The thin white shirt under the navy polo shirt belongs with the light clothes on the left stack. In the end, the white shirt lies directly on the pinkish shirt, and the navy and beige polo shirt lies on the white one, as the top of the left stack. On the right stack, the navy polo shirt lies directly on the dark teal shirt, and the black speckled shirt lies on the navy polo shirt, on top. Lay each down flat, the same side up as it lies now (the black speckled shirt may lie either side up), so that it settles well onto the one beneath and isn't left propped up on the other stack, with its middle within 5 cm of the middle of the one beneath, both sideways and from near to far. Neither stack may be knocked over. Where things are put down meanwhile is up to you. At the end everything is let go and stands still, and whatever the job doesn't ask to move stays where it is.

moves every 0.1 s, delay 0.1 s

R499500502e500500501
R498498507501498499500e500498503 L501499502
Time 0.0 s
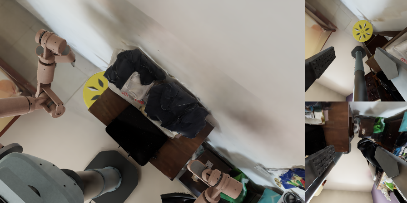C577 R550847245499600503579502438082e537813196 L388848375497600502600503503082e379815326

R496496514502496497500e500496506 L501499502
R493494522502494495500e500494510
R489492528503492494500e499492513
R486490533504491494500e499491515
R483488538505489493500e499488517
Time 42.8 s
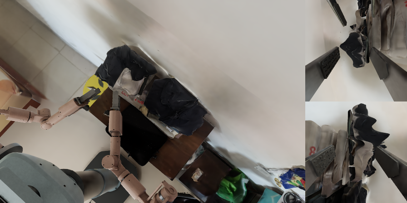C577 R453853338500505600500400505082e501826209 L428854344582469548518594530062e305838312

R501500492
R501500495
R500496494
R500491491
R501490490
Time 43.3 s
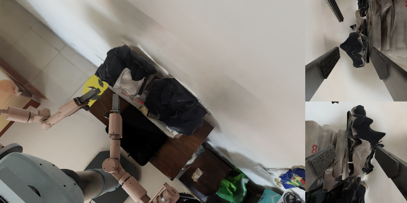C577 R453852335500505600500400505082e503826207 L428854344582469548518594530062e305838312

R501490491
R501493494
R500498497
R501500499
hold
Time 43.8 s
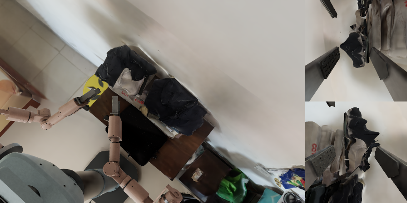C577 R453848331500505600501400505082e506826205 L428854344582469548518594530062e305838312

hold
R500505495e501501498
R500518482499500499500e503503493
R501533465497501497500e506505486
R501543448496501497500e508507481
R502547435496501497500e510507477
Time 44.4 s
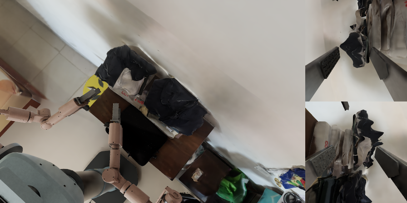C577 R454857321501507600499400507082e508828201 L428854344582469548518594530062e305838312

R502546425497500497500e510507474
R502540419e511506473
R502531419499498500500e511505473
R502523424499497501500e511503476
R503516433500497502500e510502480
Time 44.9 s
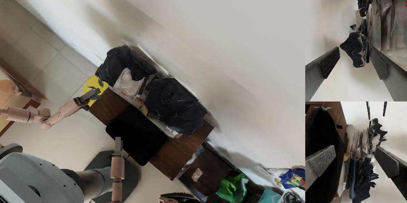C577 R455877282501510599498401510082e513831189 L428854344582469548518594530062e305838312

R502509449500497502500e507502484
R501505469e504501490
R501502487e501500496
R500500497
hold
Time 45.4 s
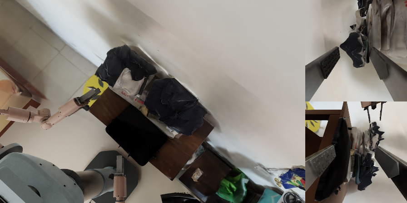C577 R456880263497510599499401510082e516831182 L428854344582469548518594530062e305838312

hold
hold
R499506501500500500488
R498512502501500501488
R498514503501500500495
R498514503
